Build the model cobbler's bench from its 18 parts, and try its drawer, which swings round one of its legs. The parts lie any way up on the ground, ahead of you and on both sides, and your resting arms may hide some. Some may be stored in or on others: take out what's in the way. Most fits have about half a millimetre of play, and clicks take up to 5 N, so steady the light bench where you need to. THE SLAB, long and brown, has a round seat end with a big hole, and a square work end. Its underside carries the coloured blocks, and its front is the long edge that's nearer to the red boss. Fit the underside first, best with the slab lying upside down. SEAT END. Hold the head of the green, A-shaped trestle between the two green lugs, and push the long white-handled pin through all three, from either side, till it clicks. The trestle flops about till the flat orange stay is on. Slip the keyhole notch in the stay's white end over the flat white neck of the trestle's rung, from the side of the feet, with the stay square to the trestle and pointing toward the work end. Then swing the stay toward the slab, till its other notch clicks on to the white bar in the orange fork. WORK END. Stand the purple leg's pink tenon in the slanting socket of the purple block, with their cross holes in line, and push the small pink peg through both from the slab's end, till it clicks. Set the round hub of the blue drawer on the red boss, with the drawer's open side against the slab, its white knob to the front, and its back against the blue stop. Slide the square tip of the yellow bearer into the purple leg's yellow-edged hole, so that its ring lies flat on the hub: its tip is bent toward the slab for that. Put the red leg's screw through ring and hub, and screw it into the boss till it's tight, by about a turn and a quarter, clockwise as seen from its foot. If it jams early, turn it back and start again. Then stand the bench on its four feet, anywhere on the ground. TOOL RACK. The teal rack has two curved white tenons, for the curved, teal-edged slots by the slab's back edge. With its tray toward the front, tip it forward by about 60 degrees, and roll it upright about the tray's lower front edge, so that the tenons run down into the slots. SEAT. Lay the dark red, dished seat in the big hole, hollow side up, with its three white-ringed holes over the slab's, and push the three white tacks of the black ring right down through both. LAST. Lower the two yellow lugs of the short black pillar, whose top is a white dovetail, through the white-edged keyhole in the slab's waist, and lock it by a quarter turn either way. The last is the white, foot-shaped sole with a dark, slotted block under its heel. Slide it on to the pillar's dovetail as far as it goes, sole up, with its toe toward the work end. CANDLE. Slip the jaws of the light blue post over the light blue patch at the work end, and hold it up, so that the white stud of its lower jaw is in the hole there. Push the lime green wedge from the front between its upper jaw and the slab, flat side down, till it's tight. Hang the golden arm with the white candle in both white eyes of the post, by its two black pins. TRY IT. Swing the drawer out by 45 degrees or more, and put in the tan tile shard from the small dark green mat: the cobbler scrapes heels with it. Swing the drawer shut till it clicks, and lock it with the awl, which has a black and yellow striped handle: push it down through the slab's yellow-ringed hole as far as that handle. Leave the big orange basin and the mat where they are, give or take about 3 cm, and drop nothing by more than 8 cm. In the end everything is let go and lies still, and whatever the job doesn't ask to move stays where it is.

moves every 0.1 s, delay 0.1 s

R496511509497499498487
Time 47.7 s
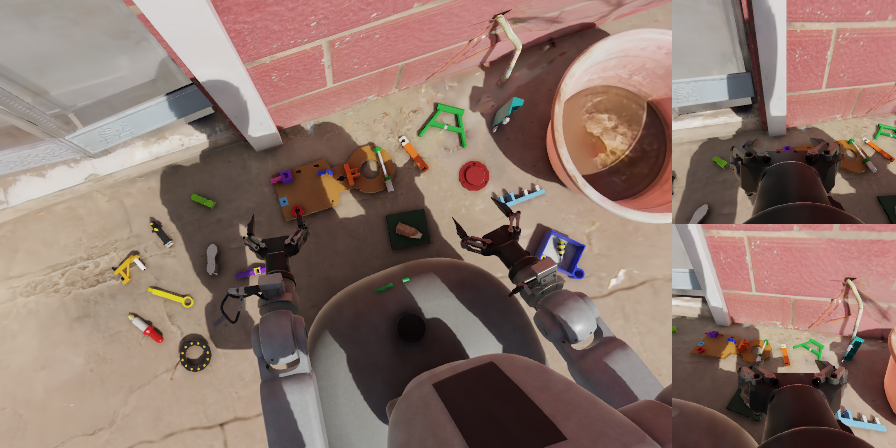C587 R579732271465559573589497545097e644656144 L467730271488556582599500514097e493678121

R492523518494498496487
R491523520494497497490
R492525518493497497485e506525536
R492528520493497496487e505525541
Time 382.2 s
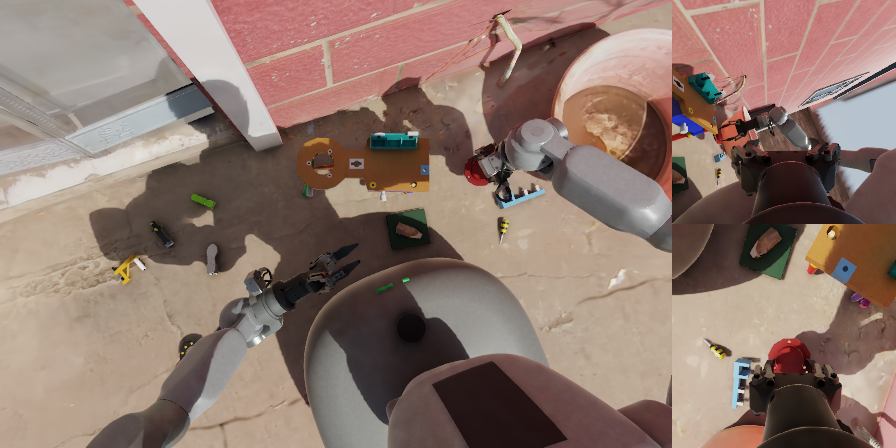C587 R599770299503600503452499588055e655659239 L514709247585480549498406465095e425650166

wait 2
R500510500
R500520500
R500517498
R500515497
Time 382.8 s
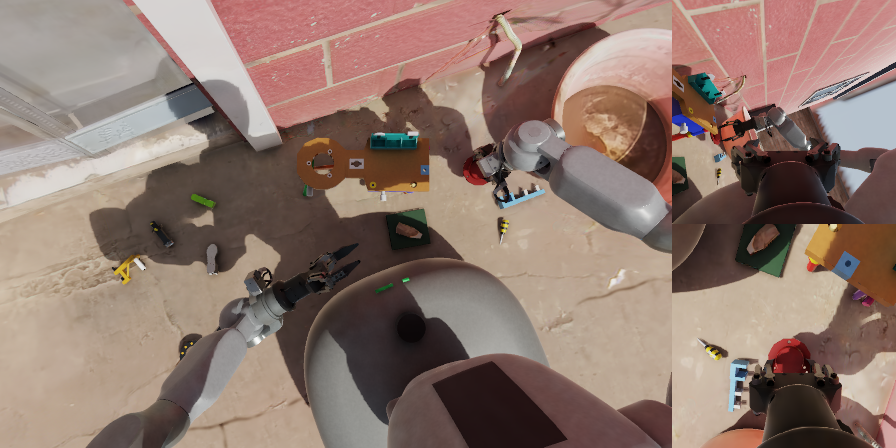C587 R599775299503600503452499588055e654660239 L514709247585480549498406465095e425650166

R499516499
R500517498
R499511497
R500509499
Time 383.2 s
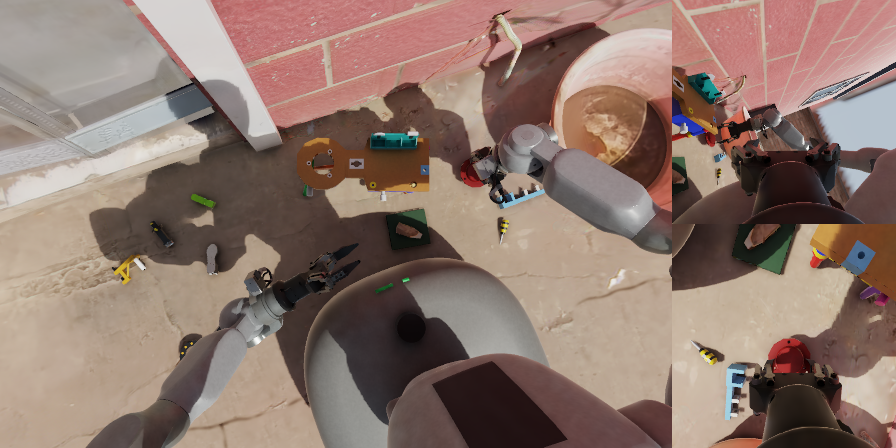C587 R599780299503600503452499588055e652662239 L514709247585480549498406465095e425650166

R500509500
R500510499
R499509499
R499509498
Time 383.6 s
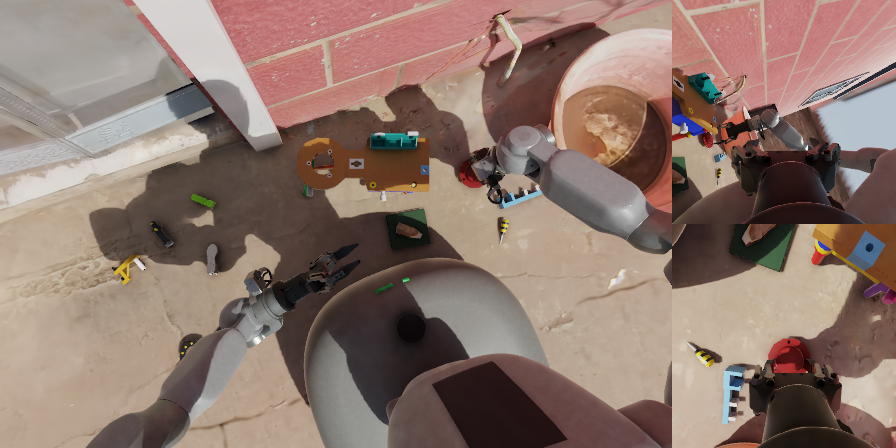C587 R599782299503600503452499588055e650663239 L514709247585480549498406465095e425650166

R500509499
R500507499
R500505499499500500540
R499502499500500500540
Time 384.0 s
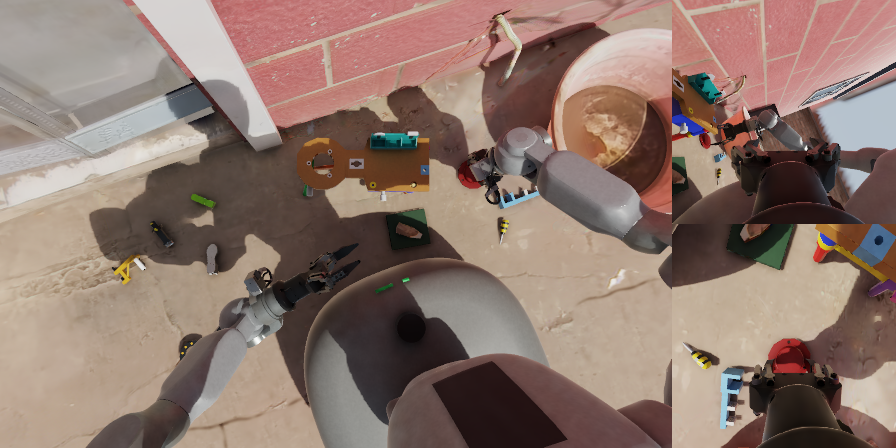C587 R599785299503600503452499588057e649664239 L514709247585480549498406465095e425650166

R500501500500500500538
R499501499500499500519
R499501499500499500505
hold
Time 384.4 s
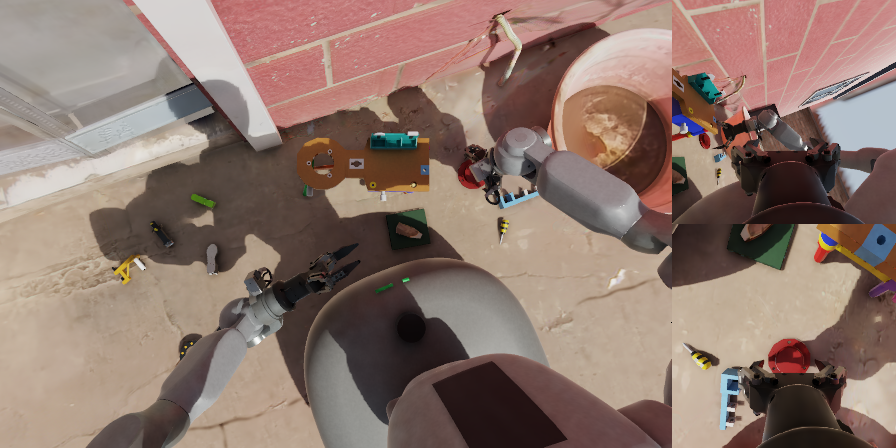C587 R599785299503600502452499588096e649664239 L514709247585480549498406465095e425650166

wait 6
R500490500
R500479500
R500472501
R500472502
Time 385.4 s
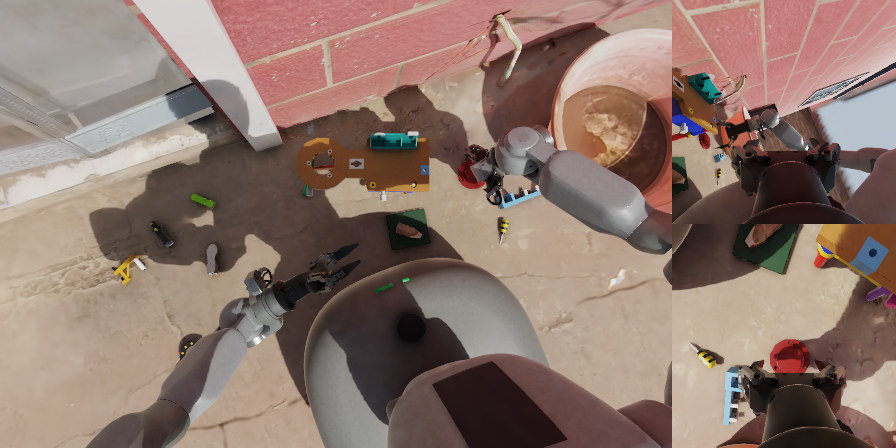C587 R599781298503600502451500587096e651663239 L514709247585480549498406465095e425650166

R499466502
R499459502
R500472504
R500489504
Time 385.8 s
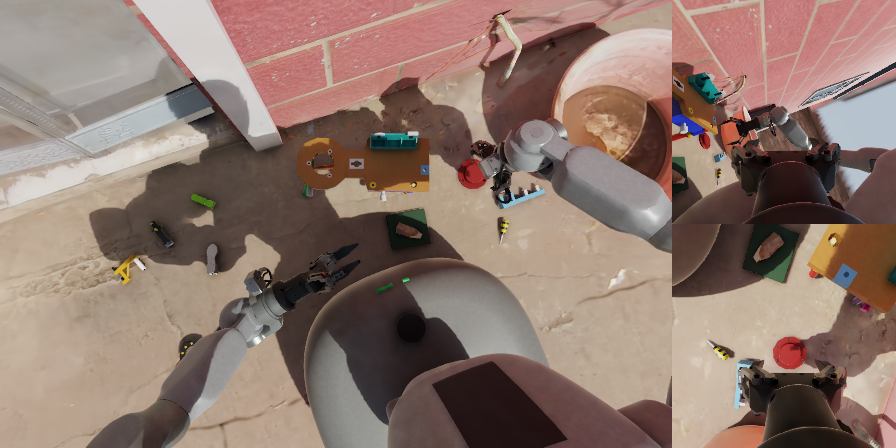C587 R599768298503600502451500587096e656658239 L514709247585480549498406465095e425650166

hold
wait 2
R501514500
R502529500
R502526497
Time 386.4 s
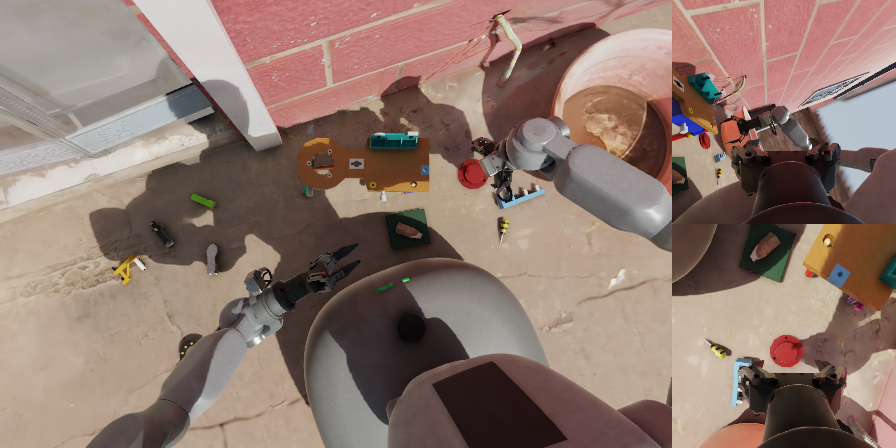C587 R599770299502600503451498587096e656658239 L514709247585480549498406465095e425650166

R502523497
R501525501500499499500
R502525499
R500521498
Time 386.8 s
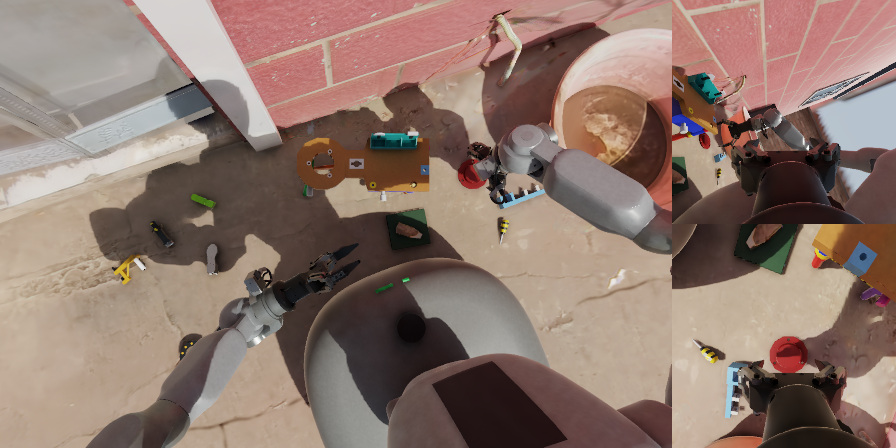C587 R599780299503600503451499587096e652662239 L514709247585480549498406465095e425650166

R500514501
R501510500
R500505500500500500460
R500502500500500500460
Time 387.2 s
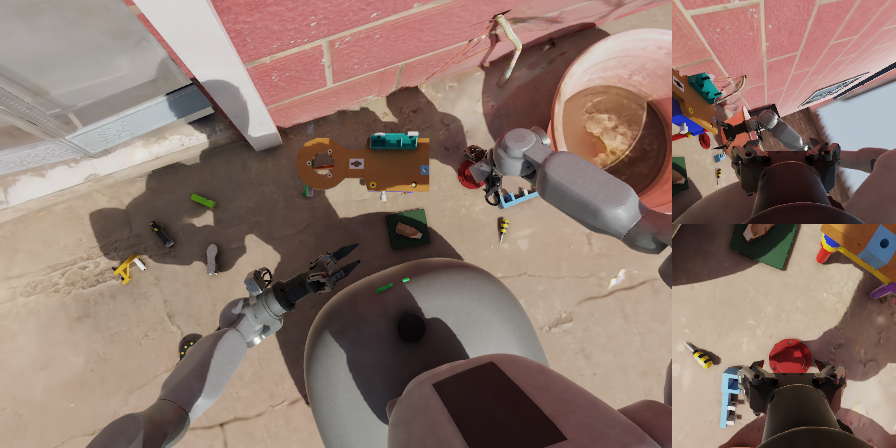C587 R599785299503600503451499587092e649664239 L514709247585480549498406465095e425650166

R500501500500500500460
R500501500500500500460
R500501500500500500460
R500501500500500500460
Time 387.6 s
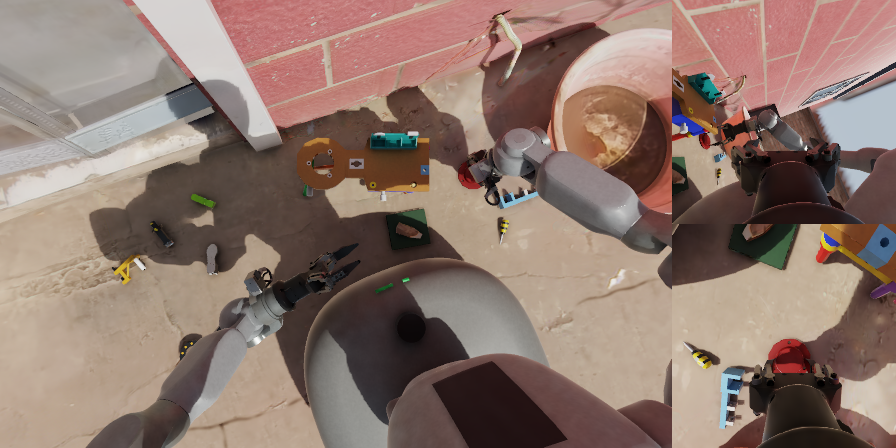C587 R599785299503600503451499587055e649664239 L514709247585480549498406465095e425650166

R500501500500500500460
hold
R500496500
R500492500
R500480500
R501470501
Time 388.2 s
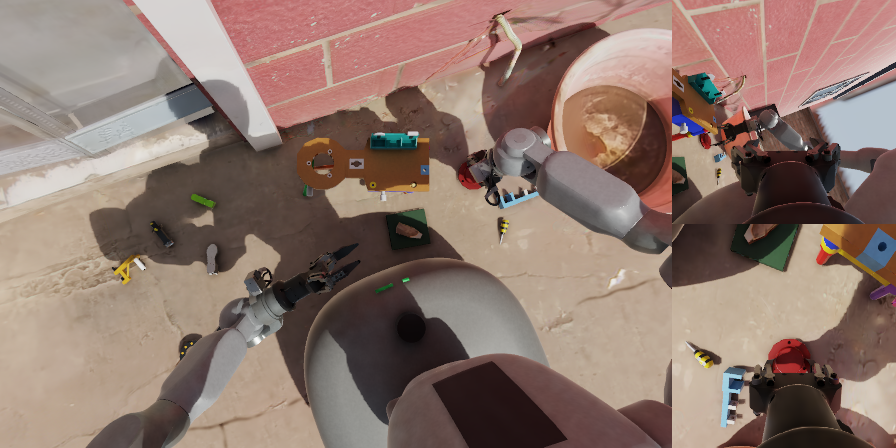C587 R599783298503600502451500587055e650663239 L514709247585480549498406465095e425650166

R501466503
R500466503
R499478503
R499490503
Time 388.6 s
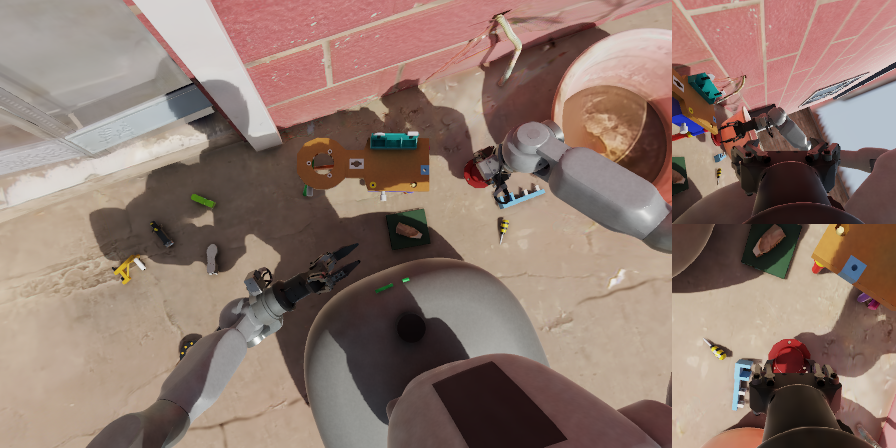C587 R599772298503600502451500587055e655659239 L514709247585480549498406465095e425650166

R500497501
R500498501
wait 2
R500509501
R500519501
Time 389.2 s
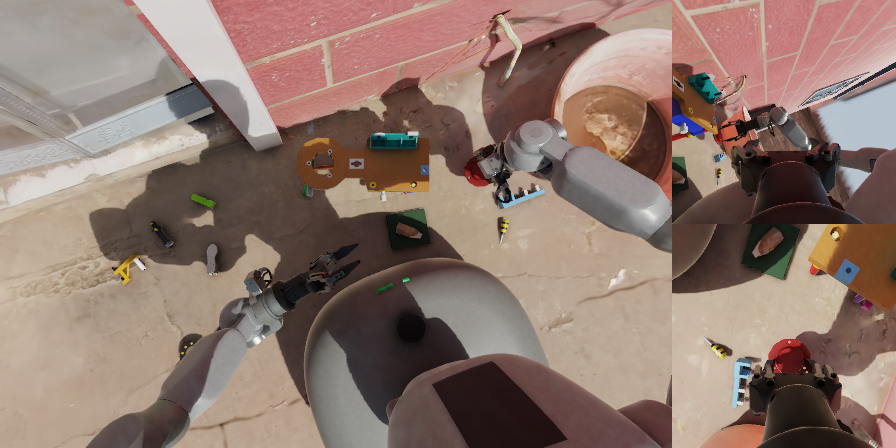C587 R599771299503600503451499587055e655659239 L514709247585480549498406465095e425650166

R500524499
R500523496
R500519496
R500511497
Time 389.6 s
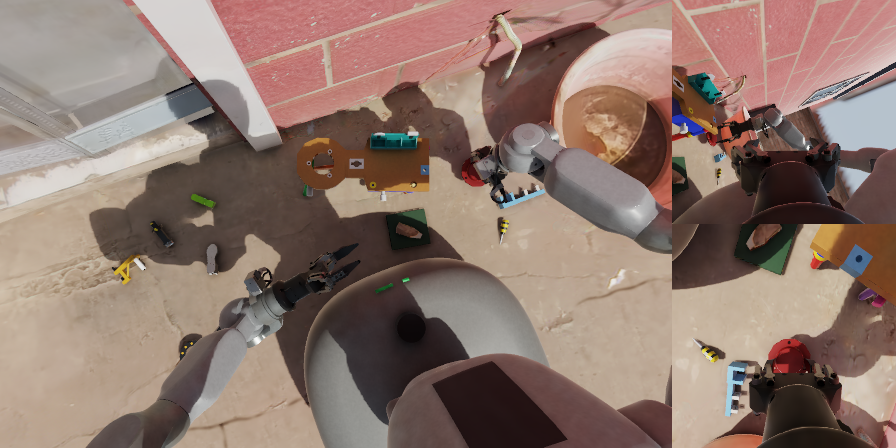C587 R599779299503600503451499587055e652662239 L514709247585480549498406465095e425650166

R500509498
R500510499
R500511498
R500510498
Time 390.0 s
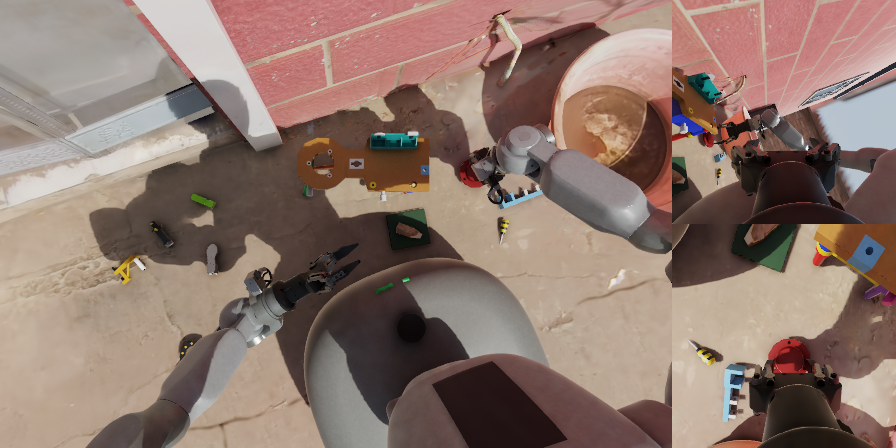C587 R599781299503600503451499587055e651663239 L514709247585480549498406465095e425650166

R500510498
R500510498
R500507497
R500504497499500500540
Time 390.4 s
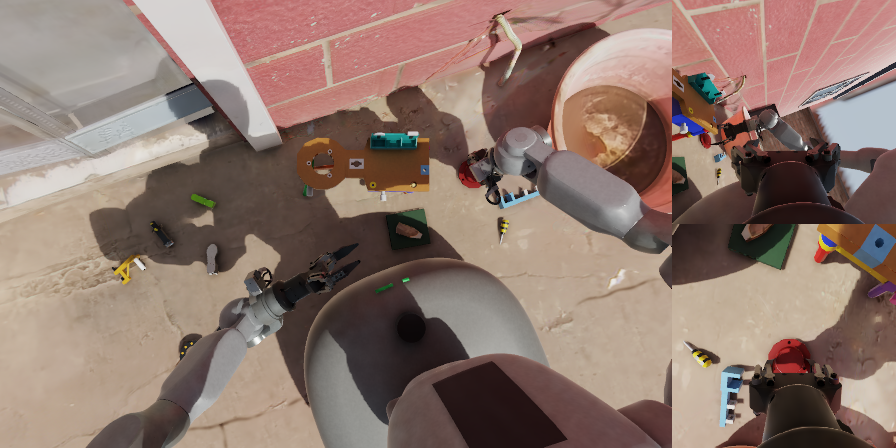C587 R599784299503600503451499587055e649664239 L514709247585480549498406465095e425650166

R500503498499500500540
R500502498500500500538
R499502499500500500519
R499501499500500500505
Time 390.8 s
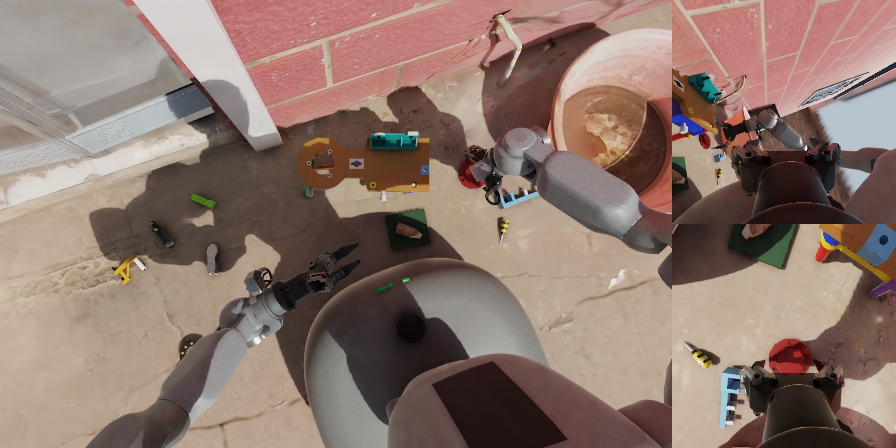C587 R600785299503600503451499587094e649664239 L514709247585480549498406465095e425650166

hold
hold
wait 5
R501498500499500502484
R502495501497500504484
